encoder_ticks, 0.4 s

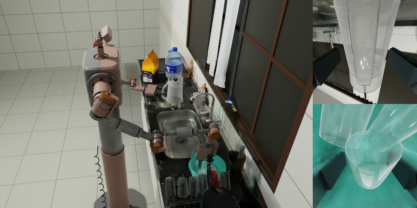R joints 147 -87 -77 -40 -13 102 54, 577 -395 156, -11 -5 -99, -90 -43 13, 64. L joints -68 -72 79 -85 -144 40 -52, 471 486 164, 94 -35 0, 35 94 -1, 76. Camera 111 -1550 1445, 12 82 -56, 99 -14 0
3725,1054,1167,1595,1896,3214,2660,64,1279,1226,2945,1084,413,2508,1455,76

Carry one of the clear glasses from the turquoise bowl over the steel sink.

3725,1055,1167,1595,1890,3217,2660,43,1279,1226,2945,1084,413,2506,1455,78
